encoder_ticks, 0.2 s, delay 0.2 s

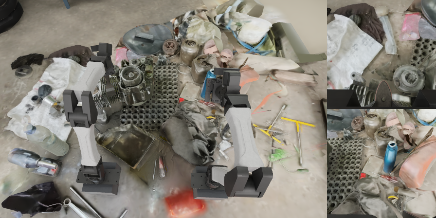R joints 1 72 71 -41 0 0, 335 -264 359, 74 1 -67, 1 -100 0, 73. L joints -2 121 107 -38 -22 -15, 522 304 263, 58 35 -73, 39 -91 -13, 26. Camera -146 -41 1073, 49 2 -87, 4 -100 1
2059,2866,2850,1583,2050,2054,73,2027,3426,3271,1612,1802,1883,26

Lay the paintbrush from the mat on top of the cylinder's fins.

2059,2866,2850,1583,2050,2054,73,2027,3440,3282,1622,1815,1885,49
